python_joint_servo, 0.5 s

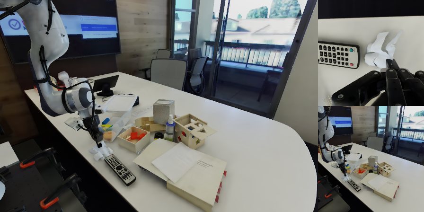R joints 30 42 -12 -135 -28 171 52, 419 120 61, 0 -22 -98, 8 97 -22, 2. Camera 112 -530 594, 70 57 -43, 63 -77 0
arm.servo_j([0.530, 0.738, -0.207, -2.356, -0.483, 2.985, 0.909])
arm.gripper.move(0.002)

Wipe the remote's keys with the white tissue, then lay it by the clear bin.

arm.servo_j([0.615, 0.779, -0.211, -2.329, -0.571, 3.008, 0.849])
arm.gripper.move(0.000)
